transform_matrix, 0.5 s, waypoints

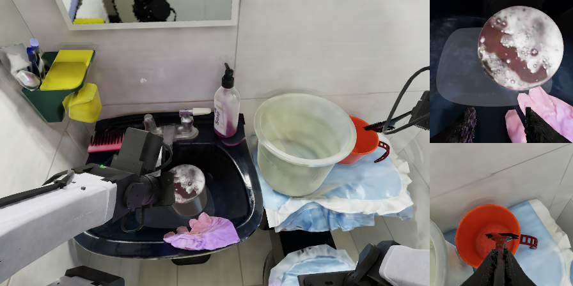R 304 -417 279, 75 -20 -63, -37 -92 -14, 7. L 236 149 126, 44 -13 -89, -3 -99 13, 40. Camera -52 52 667, 61 -6 -79, -8 -100 1
right matrix: 0.553 -0.370 0.746 0.304 -0.342 -0.918 -0.202 -0.417 0.760 -0.143 -0.634 0.279; gripper: 0.007
left matrix: 0.897 -0.028 0.441 0.236 0.033 -0.991 -0.131 0.149 0.441 0.132 -0.888 0.126; gripper: 0.040

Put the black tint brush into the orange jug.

right matrix: 0.601 -0.333 0.727 0.300 -0.388 -0.916 -0.099 -0.390 0.699 -0.222 -0.680 0.265; gripper: 0.000
left matrix: 0.789 0.386 0.478 0.268 0.411 -0.910 0.056 0.162 0.456 0.152 -0.877 0.099; gripper: 0.046
